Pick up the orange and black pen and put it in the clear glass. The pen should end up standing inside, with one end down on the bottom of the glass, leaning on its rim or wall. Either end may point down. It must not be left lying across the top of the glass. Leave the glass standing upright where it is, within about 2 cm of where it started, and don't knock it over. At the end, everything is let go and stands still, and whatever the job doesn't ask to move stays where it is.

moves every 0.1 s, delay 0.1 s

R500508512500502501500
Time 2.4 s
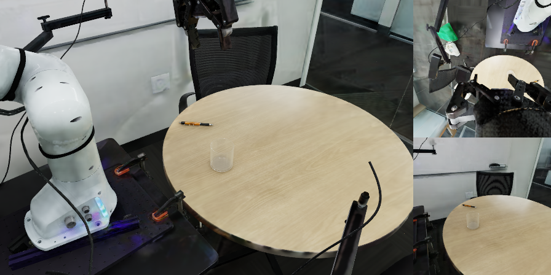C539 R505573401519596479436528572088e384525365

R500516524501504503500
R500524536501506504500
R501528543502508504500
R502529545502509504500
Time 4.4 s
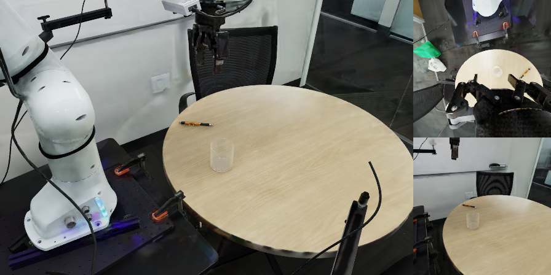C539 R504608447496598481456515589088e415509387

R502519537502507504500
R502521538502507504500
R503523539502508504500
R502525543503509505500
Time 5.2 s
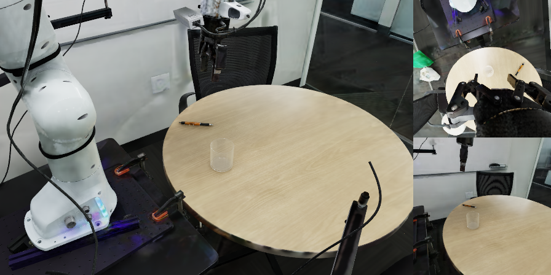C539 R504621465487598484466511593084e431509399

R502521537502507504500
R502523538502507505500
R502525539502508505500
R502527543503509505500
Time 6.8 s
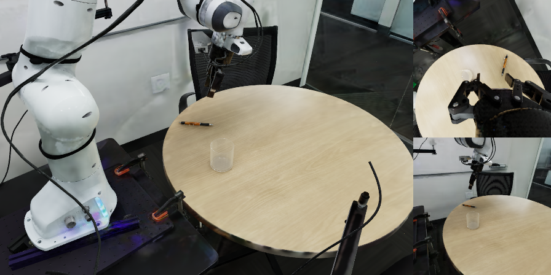C539 R504654500470595493490504599073e461525426

R501526533502508504500
R502529533502508505500
R502531534503509505500
R502534536503509505500
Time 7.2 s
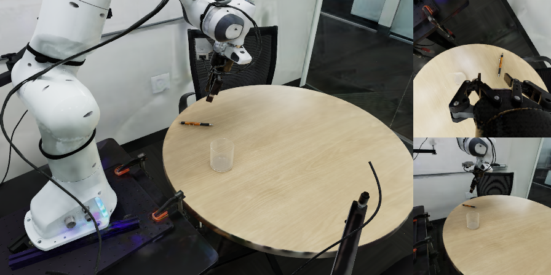C539 R503663508466594496496503600070e466532432

R502528531502508504500
R501531530502508504495
R501532529502508504495
R501532527502508505500
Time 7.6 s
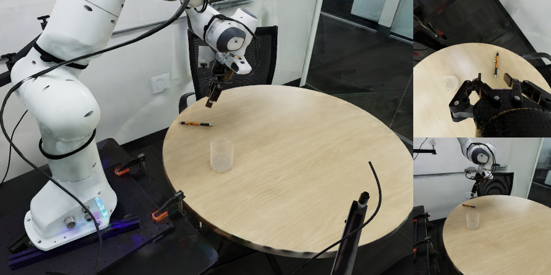C539 R503674515462593500503502600065e472541437

R501529525502508504500
R502519520502506503500
R502515517502505502500
R502512514502504502500
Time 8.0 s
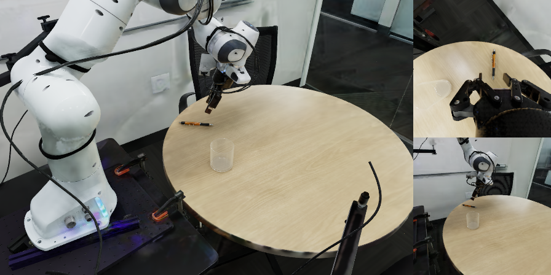C539 R503682518460591502507501600065e475547441

R501511513502504502500
R501511511502503501500
R500510511501503501500
R500509510501503501500
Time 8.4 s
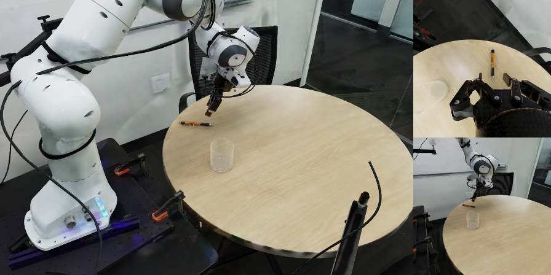C539 R504686520459591503508501600065e477551442

R500508510501503501500
R501507510501503501500
R501506510502503501500
R501503509502503501500
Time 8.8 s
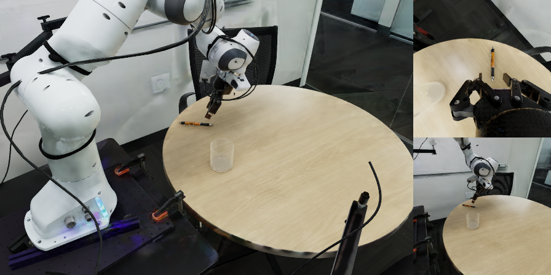C539 R504690521458591503509501600065e477553443

R501501508
R500498508
R500497507
R500497507
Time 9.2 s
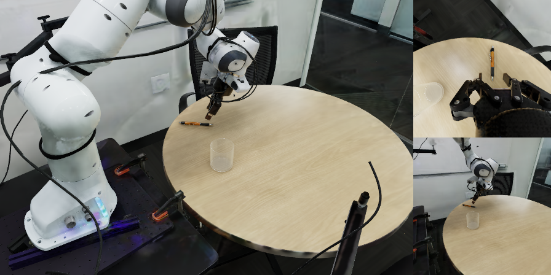C539 R504691521458591503510501600065e478554443

R500497507
R500498506
R500499504
hold
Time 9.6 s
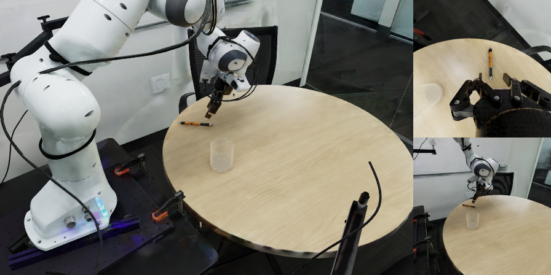C539 R504690522458591505511500599065e478554443

hold
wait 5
R497509501500500500491
R493519502500499500491
R493518502499499500494
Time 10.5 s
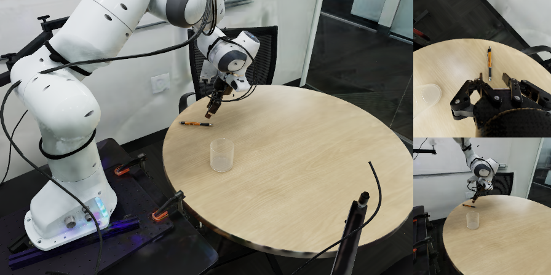C539 R503691523458590506511499599059e478555444

R493522502499499500488
R496521502500499499488
R497519502500499499491
R498517502
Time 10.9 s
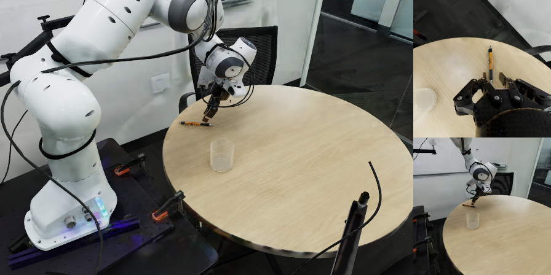C539 R501698523457590505511500599044e479559446

R499513502
R500511501
R500510501
R500510500
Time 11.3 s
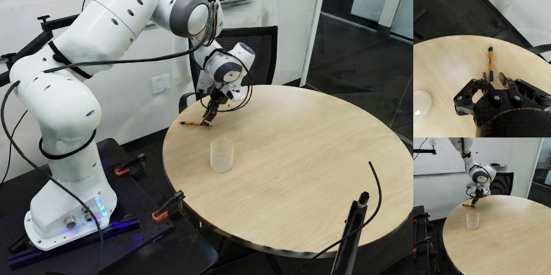C539 R500701524457590505512500599044e479561447

R500511500
R501510500
R501507500
R501504500
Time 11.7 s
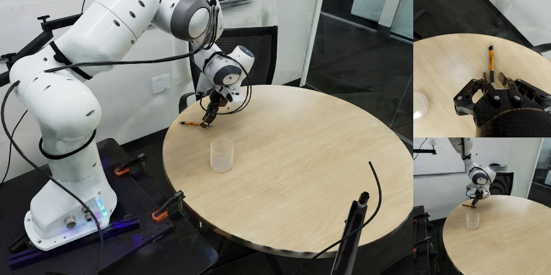C539 R500704524457590505512500599044e479563447

R501502500
hold
hold
R501501498
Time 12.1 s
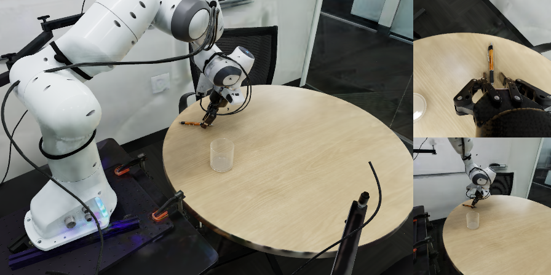C539 R500704524457590506512500599044e479564447

R502501498
R502501497
R502501497
R502501498
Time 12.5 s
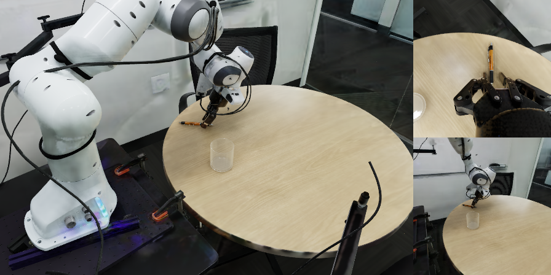C539 R500704524457590505511499599044e479564448

hold
hold
hold
hold
R500500499500500500460
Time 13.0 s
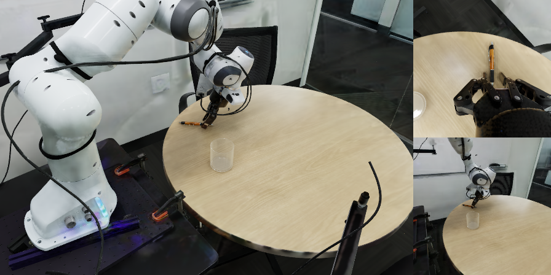C539 R500705524458591505510499599044e479564448

R500500499500500500460
R500500499500500500460
R500500499500500500468
R500500499500500500477
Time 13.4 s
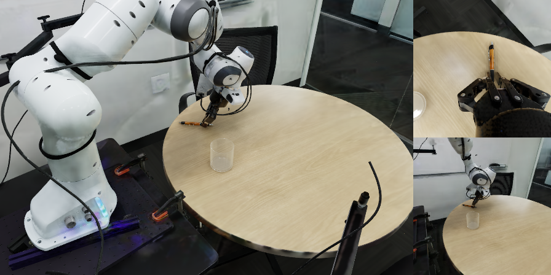C539 R500705524458591505510499599017e479564448

R500500499500500500487
R500500499500500500490
R500500499500500500490
R500500499500500500490
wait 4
R501485498499501498490
R502471496499501497490
R505450486497503490490
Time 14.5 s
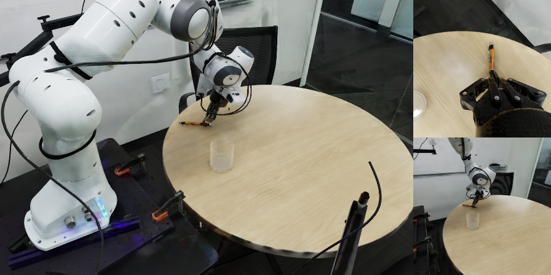C539 R501704524459591505510499599010e478561447

R508432475495506484490
R510424459493508479490
R502439463494506484490
R501442455494507483490
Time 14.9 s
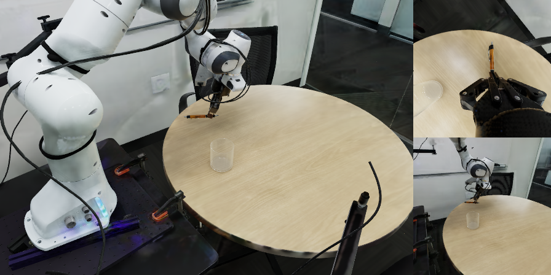C539 R507688519474597503514500599010e471548444

R506448446494508481490
R512448436494509478490
R511452437495509480490
R507456442496508483490
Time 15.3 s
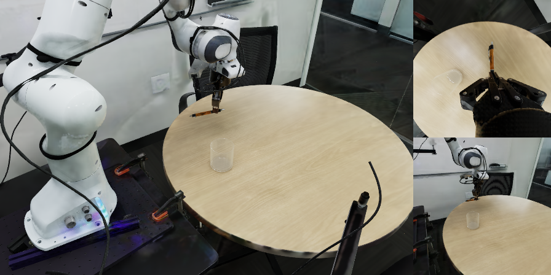C539 R512677507492600498518503598010e462534439

R505462448497507485490
R501471462499506489490
R502475463499506489490
R504477462499506488490
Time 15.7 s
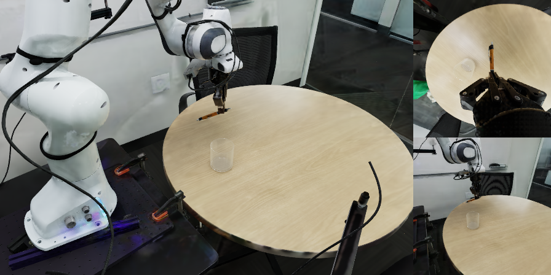C539 R516668493508600494523504597010e454525431

R508476458498507487490
R504479466499506490490
R504480466500506490490
R506481465500506489490
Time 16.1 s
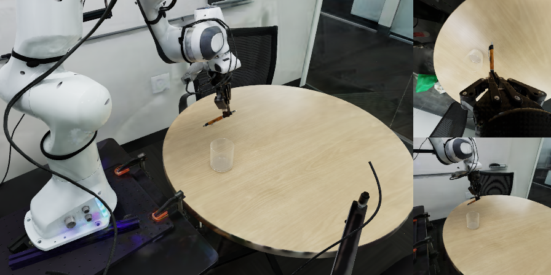C539 R521664480521597490528504596010e450520426

R507482464500506488490
R505483467500506490490
R503485473501505492490
R502487479502504494490
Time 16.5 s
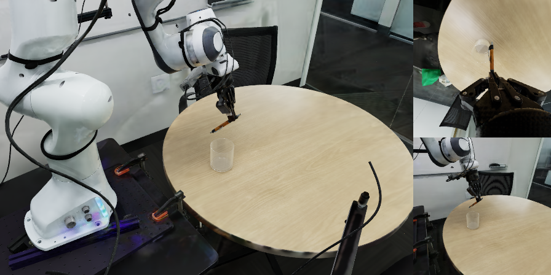C539 R524661470531594486531504595010e448518422

R502489483502504495490
R501490486502504496490
R501491489502504496490
R500491491502503497490
